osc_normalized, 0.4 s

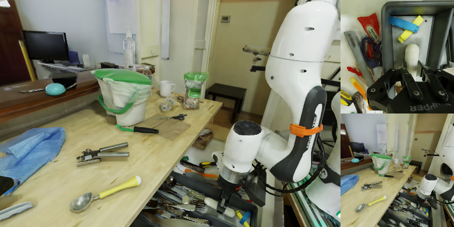R 362 87 -159, 4 -1 -100, 27 96 0, 29. Camera 466 532 413, 20 -88 -44, -97 -24 4

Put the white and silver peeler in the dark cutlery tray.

[-0.001, -0.003, -0.010, -0.003, 0.003, -0.001, 0.04]
